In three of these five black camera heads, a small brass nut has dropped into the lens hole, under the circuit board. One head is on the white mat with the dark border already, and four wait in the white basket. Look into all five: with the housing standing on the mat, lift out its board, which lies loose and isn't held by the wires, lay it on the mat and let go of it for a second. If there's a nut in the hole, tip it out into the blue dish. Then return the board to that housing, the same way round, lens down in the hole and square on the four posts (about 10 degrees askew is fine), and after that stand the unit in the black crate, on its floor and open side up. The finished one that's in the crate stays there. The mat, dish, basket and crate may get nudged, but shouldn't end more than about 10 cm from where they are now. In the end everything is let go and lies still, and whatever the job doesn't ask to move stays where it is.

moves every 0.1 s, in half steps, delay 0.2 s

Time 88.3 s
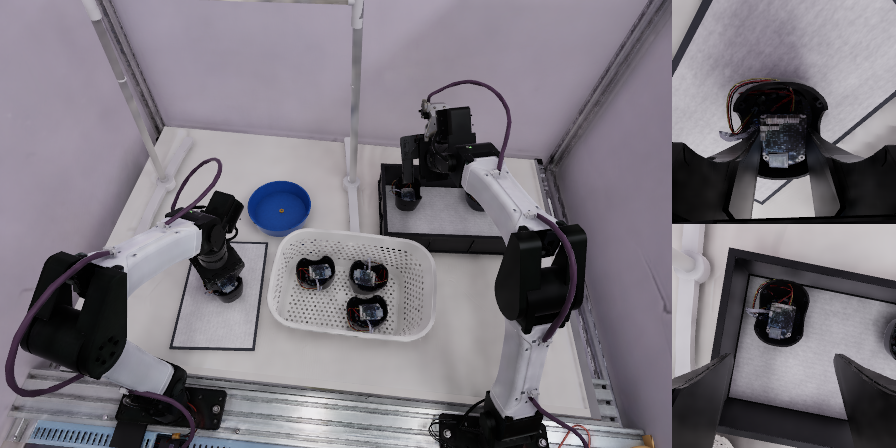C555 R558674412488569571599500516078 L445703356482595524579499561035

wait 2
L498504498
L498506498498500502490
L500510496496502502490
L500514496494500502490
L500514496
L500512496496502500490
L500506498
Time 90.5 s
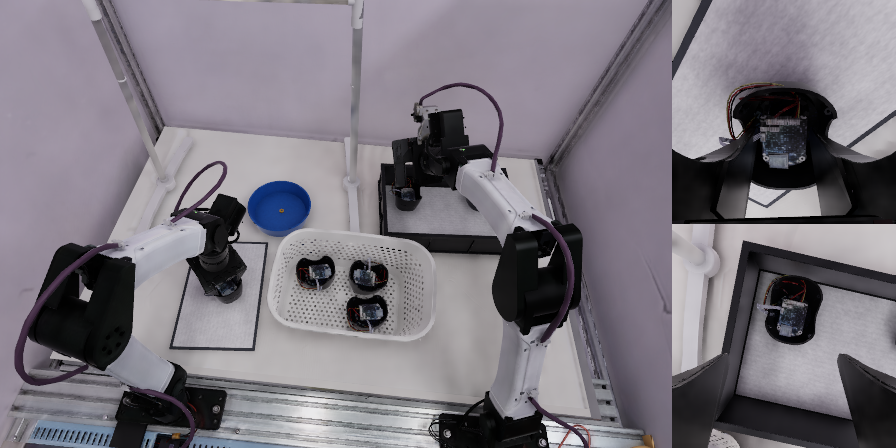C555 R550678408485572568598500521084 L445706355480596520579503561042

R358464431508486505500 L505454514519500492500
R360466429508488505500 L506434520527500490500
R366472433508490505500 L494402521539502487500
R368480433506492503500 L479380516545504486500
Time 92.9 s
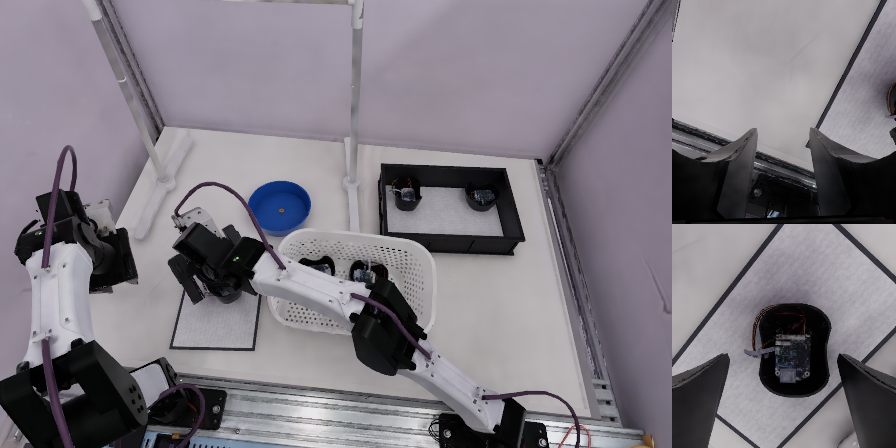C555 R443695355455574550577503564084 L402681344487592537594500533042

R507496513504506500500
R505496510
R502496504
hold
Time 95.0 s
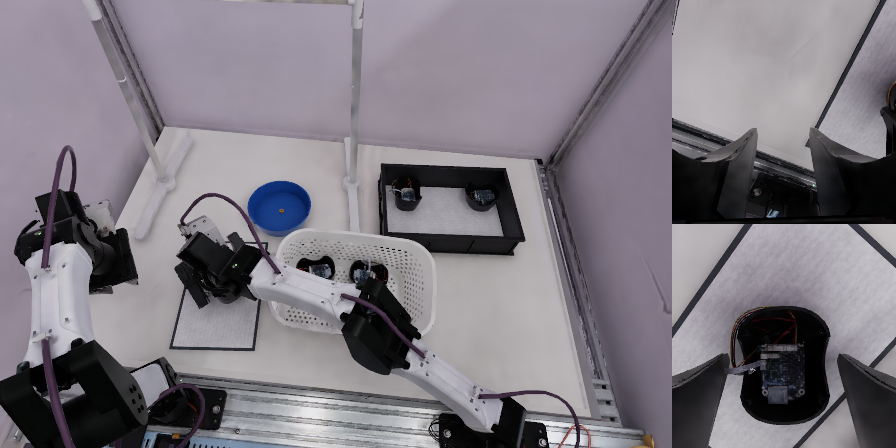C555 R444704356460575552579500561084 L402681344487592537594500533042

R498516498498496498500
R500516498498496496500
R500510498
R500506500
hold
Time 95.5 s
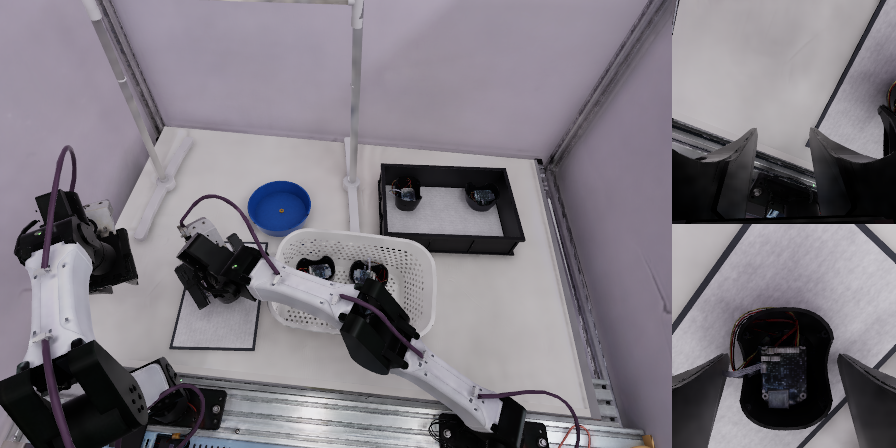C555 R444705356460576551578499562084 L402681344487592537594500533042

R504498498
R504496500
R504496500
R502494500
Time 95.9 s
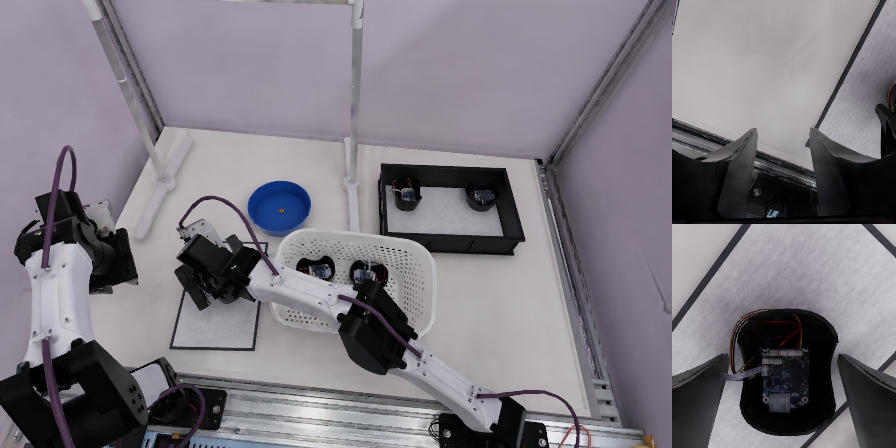C555 R444706356460576551578499563084 L402681344487592537594500533042

R500494500
R500494500
R500494500
R500496502
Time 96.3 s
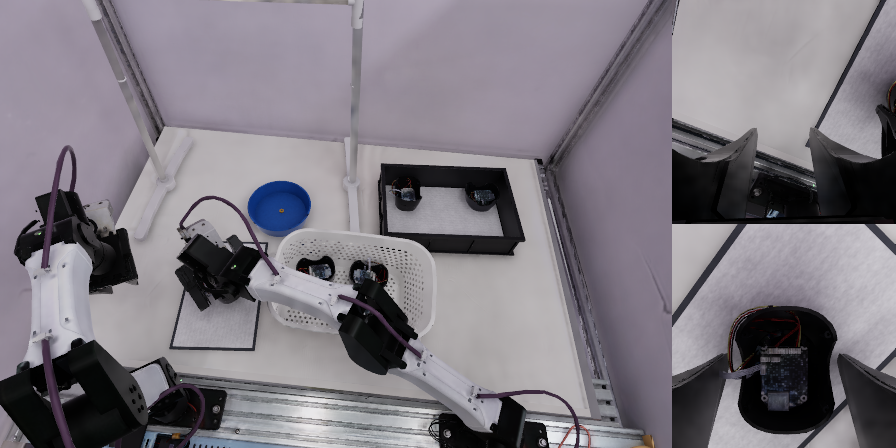C555 R444706356460577550578499563084 L402681344487592537594500533042

hold
R500496500500500502471
R500498500500500502471
R500496500500500502479
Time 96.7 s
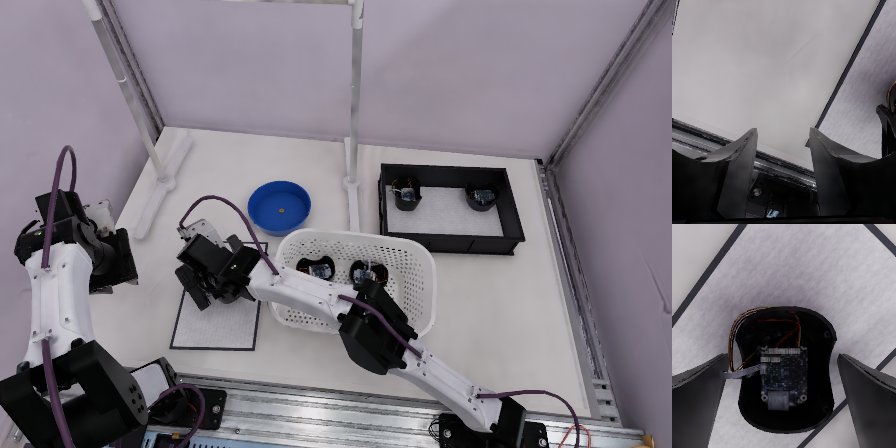C555 R444706356460577550578499563076 L402681344487592537594500533042

R500498500500500502488
R500498500500500502488
R500498500500500502488
hold
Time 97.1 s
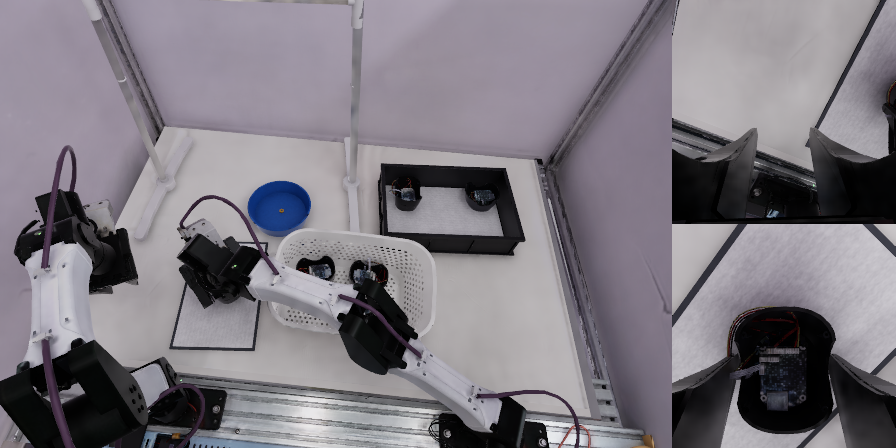C555 R444706356460577550578499563067 L402681344487592537594500533042

hold
R498482500
R498466500502500504490
R500430502505500510490
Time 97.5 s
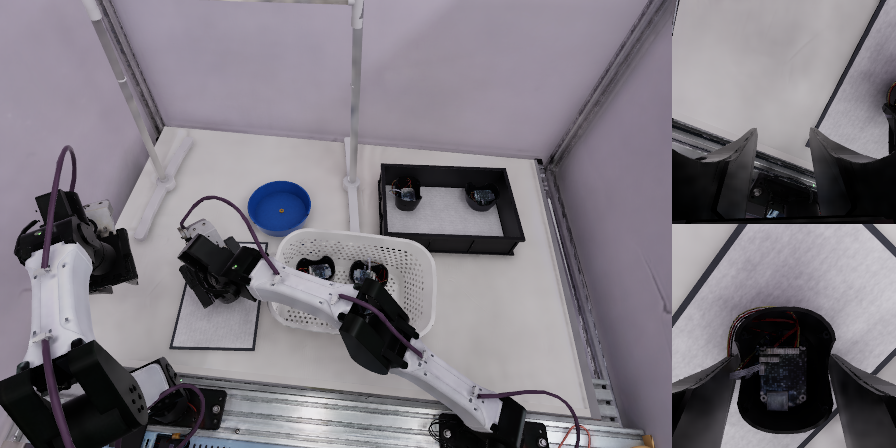C555 R444706356460576551578499563067 L402681344487592537594500533042

R502392502507500513490
R513352509509500517490
R517314517512500521490
R548306528514504519490
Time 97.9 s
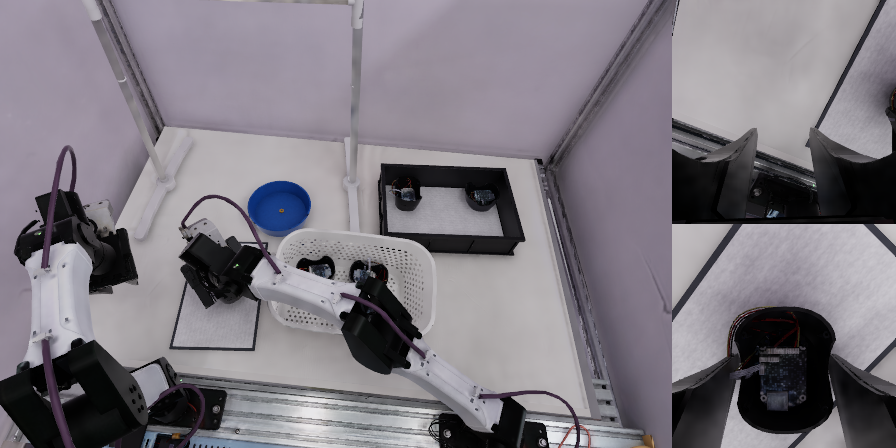C555 R445701356459576551578500563067 L402681344487592537594500533042

R577318538511506515490
R620374548506514505490
R649426556504520500490
R664468561500524494490
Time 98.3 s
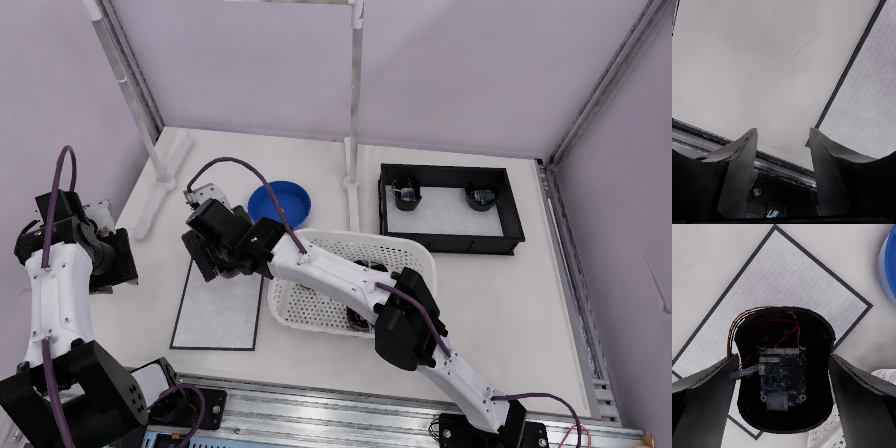C555 R454675362454569556580505560067 L402681344487592537594500533042

R658482565502524496490
R644476568504524502490
R642468567504522504490
R640460569506522505490
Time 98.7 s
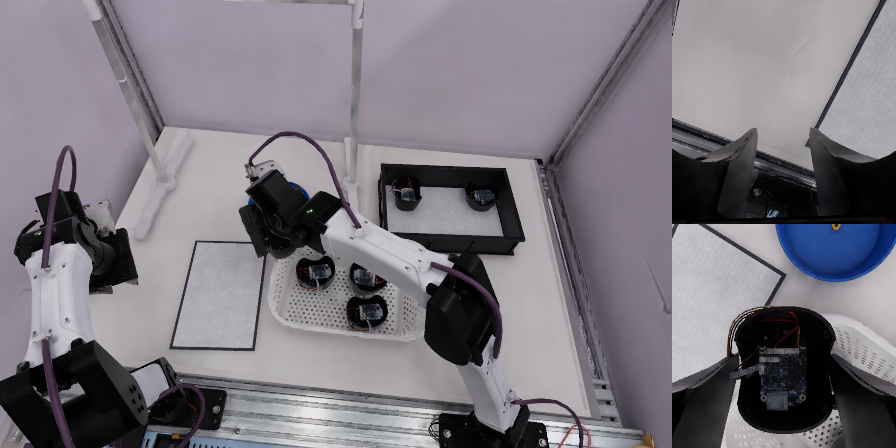C555 R484676371468575559588501547067 L402681344487592537594500533042

R640458571506522505490
R642464569506522503490
R644472566504522502490
R646476566504520500490
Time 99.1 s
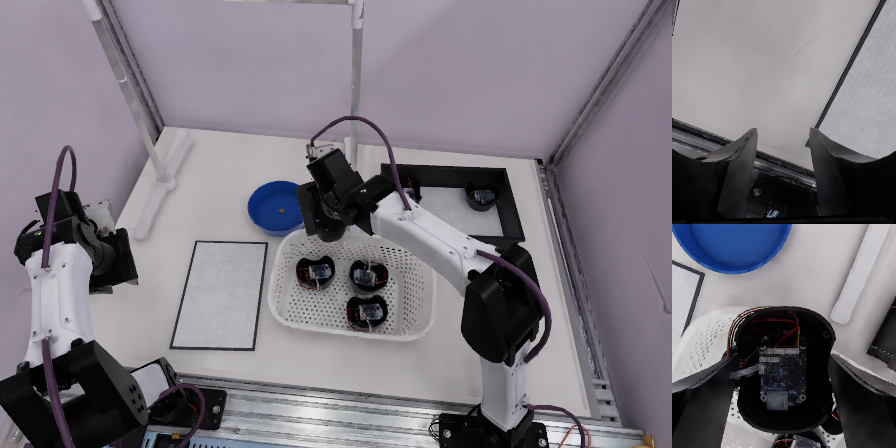C555 R509674381478576562595501532068 L402681344487592537594500533042

R646478566502520498490
R646480568502520498490 L516498503
R646482568502520498490 L531496505
R641488577502518498490 L573494514500504500500
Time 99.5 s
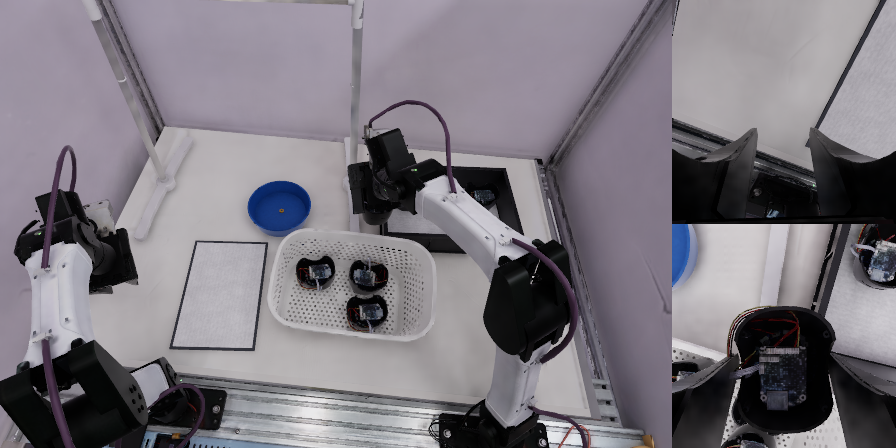C555 R535674392489576563599501517068 L402681344487592537594500533042

R636494587500518498490 L612490519500506498500
R623504602500516498490 L646490520498506498479
R617524607498516498490 L658492517496500496479
R593540587494510499490 L660498517492494497485
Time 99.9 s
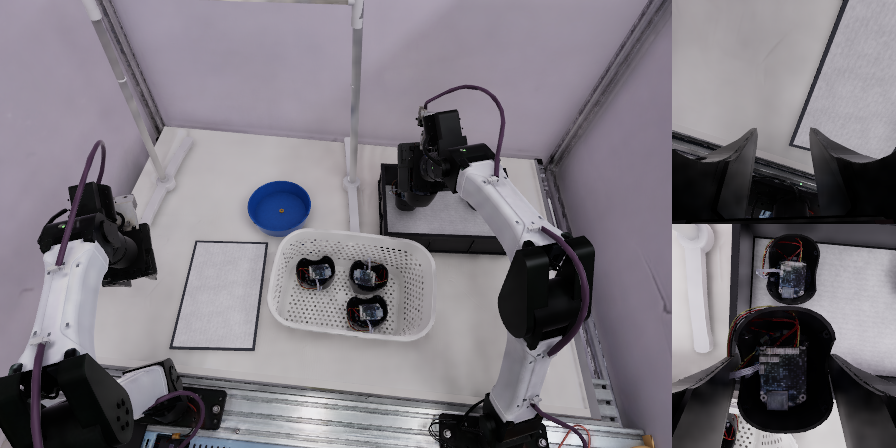C555 R560671404498575566600501502068 L417680348491592538597500523037

R572542568494504499490 L656506519486488497500
R548540550 L654512519484488499500
R534536545 L652512520484488499500
R517546535500494500490 L654510519486490499500
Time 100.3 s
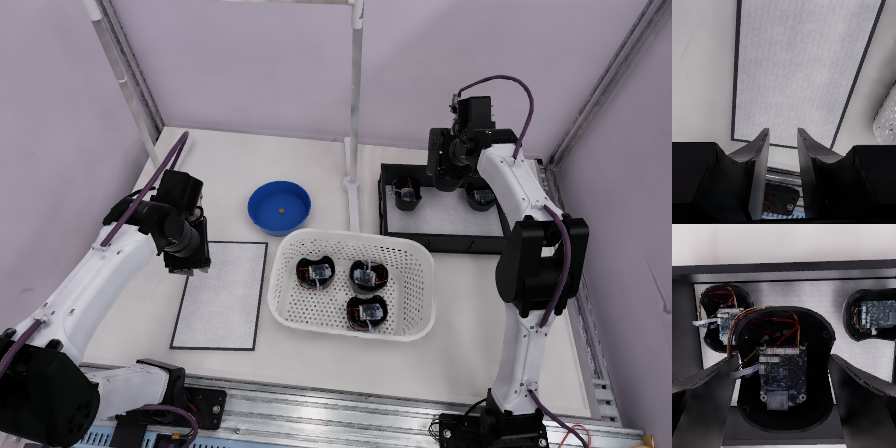C555 R576678416504576565600500494068 L445680352496594534599500514022

R506558530500494500490 L654510519486492501500
R500568524 L654510519486494501500
R500580522 L654512517484496503500
R498588520 L652512516484498503500
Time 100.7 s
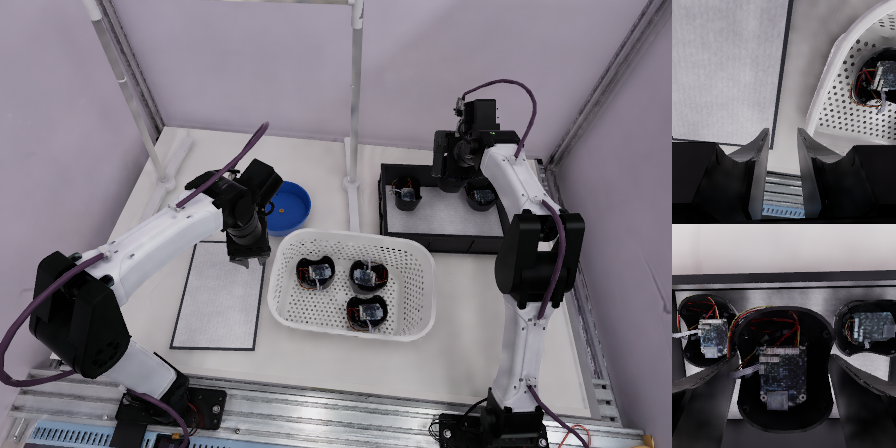C555 R578683418503577564600500495068 L473681357498596528599499510022

R498586522 L651514512482500503500
R498580524 L631536503482500503500
R498574526506498500490 L610560493482500505500
R498562524506498500490 L557570481485498507500
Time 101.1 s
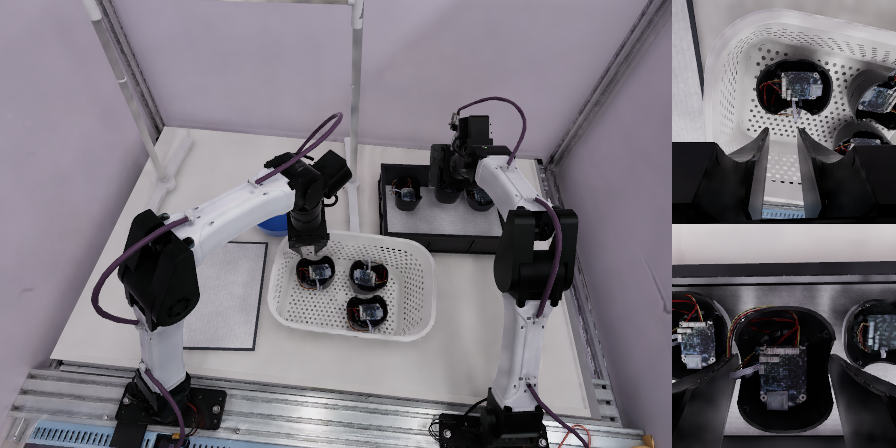C555 R578695418502578562600500496068 L500682365500597525600498507022

R498552524506498500490 L522566478487496507500
R498542522 L502540480492496505500
R498538520 L497522482494496502500
R497532516 L495520482494498502500
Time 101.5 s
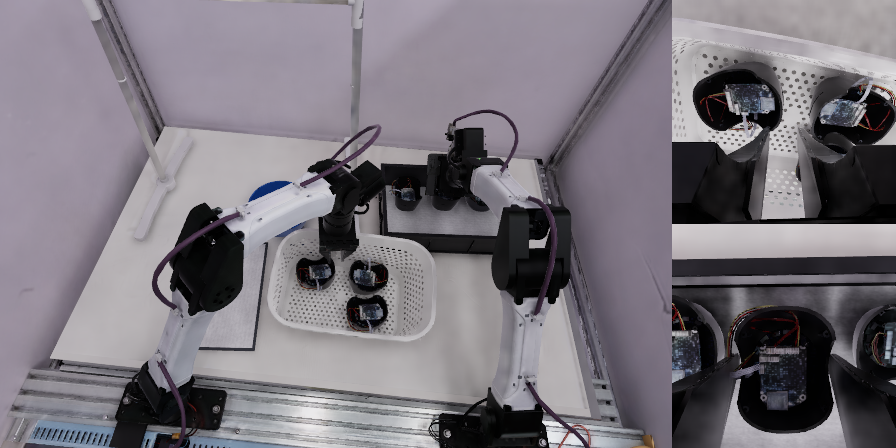C555 R579701419502577563600500496068 L508690364498598521600500507022

R497528514 L495518482494498502500
R497526512 L492518481494498504500
R497524512 L492518481494498504500
R497524510 L493514483494498504500
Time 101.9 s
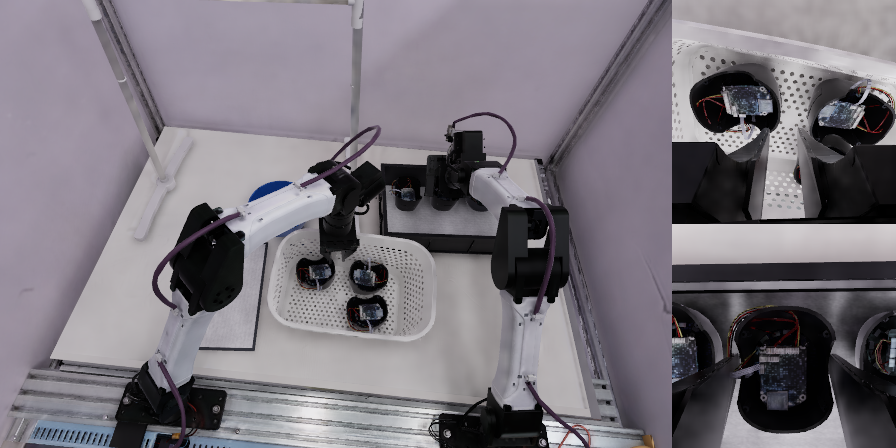C555 R579702419502576565600501496068 L508691364499598521600500507022

R497524510 L499506488
R497522508 L501500492
R499510508 L501500494
R497496508 L498500496
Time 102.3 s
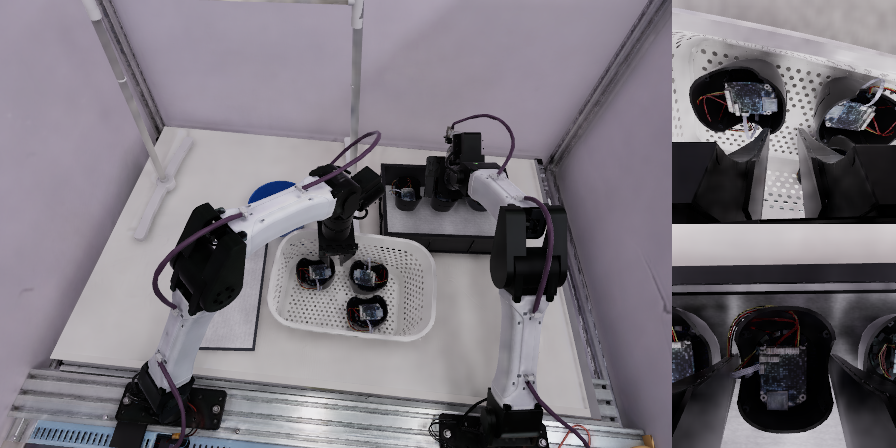C555 R579706420502577564600500496068 L507693362497598519600502508022

R499496506
R499496506
R498496504
R498496504
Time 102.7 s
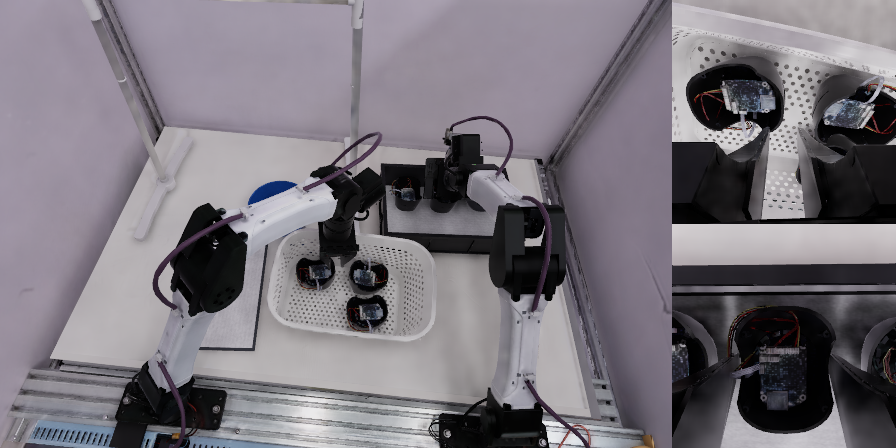C555 R579706420502577564600500496067 L507693362497598518600502508022

hold
hold
hold
hold
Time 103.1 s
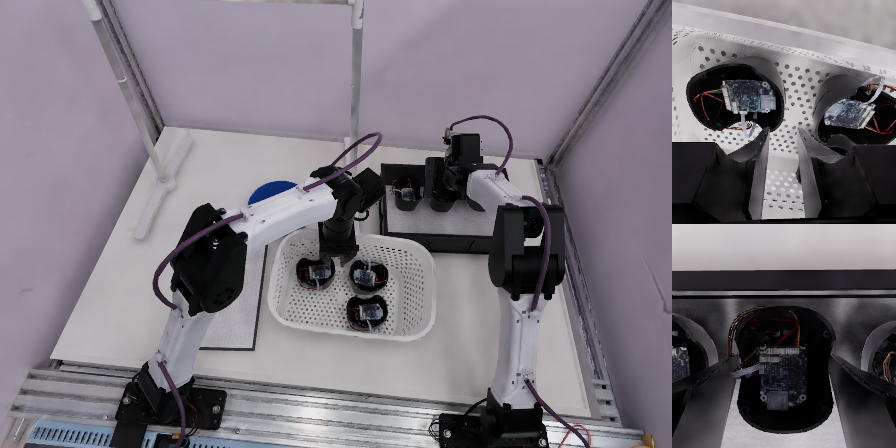C555 R578706421502576564600500496067 L507693362497598518600502508022

R500498498500500500514 L498506504
R500498498500500500510 L495514508
R500498498500500500509 L495524508
L499530510
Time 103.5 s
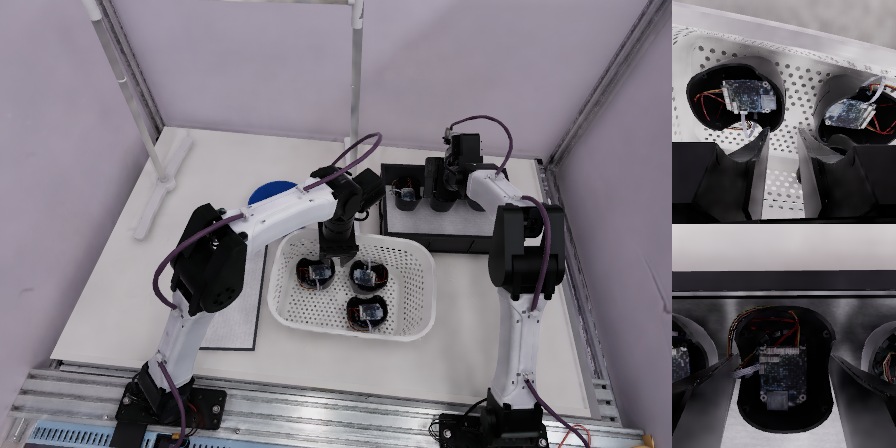C555 R578706421502576564600500496078 L507694362496598518600503508022

R500482500502500500500 L505532510
R498468502506500500500 L507532513504500496500
R499444506510500499500 L509530513504500496500
R499420508516500499500 L509524513504500496500
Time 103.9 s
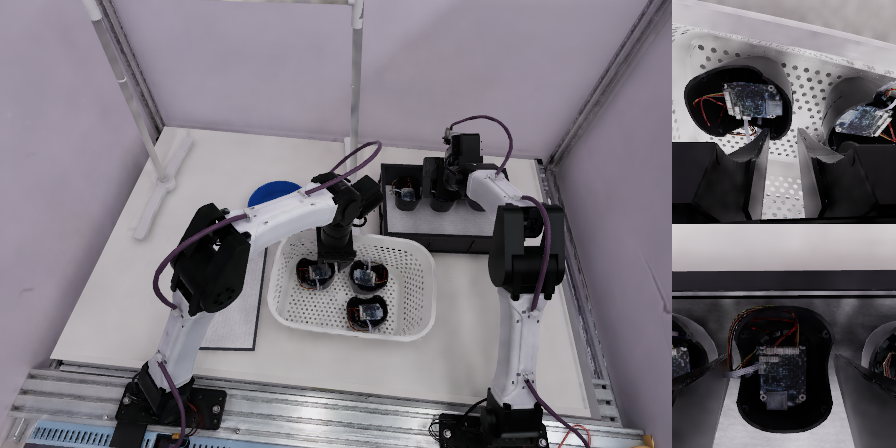C555 R578706421502576564600500496078 L506698360495598516600504508022

R501376508524500500500 L509516513
R500334506530498500500 L507512511
R502316470526496500500 L507510509
R502324430516492499500 L505510510
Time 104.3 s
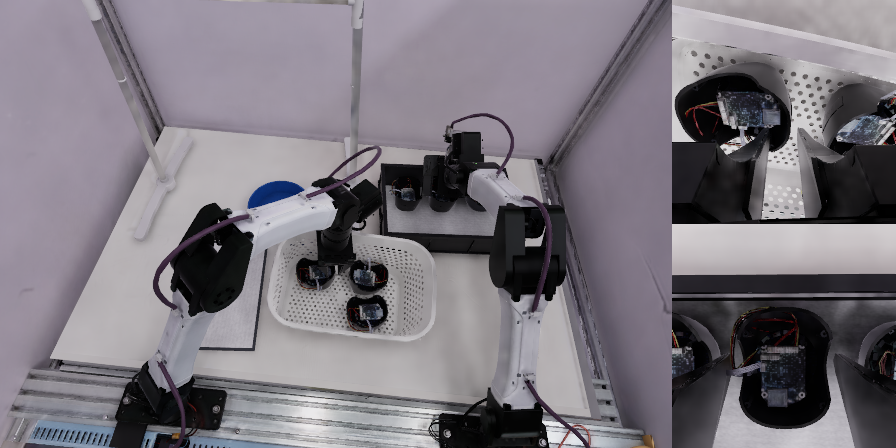C555 R578699422502573568600500497078 L506700361496598517600503508022

R501374414502492498500 L503510510
R503430409492492499500 L503508510
R505486433486496499500 L502508506
R506524447482498499500 L500508504
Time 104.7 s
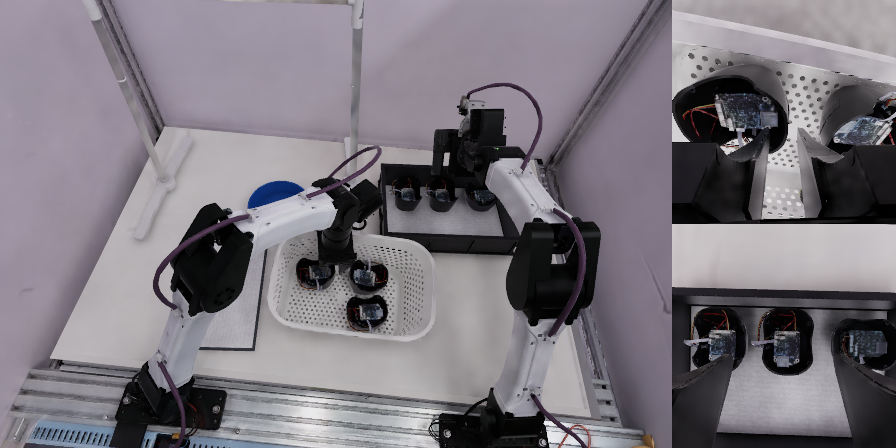C555 R577671417499563578600500500078 L507700361497598518600502508022

R507528459484500499500 L498508504
R505518469488500499500 L498508502
R506514473490500499500 L498506500
R506512473492500499500
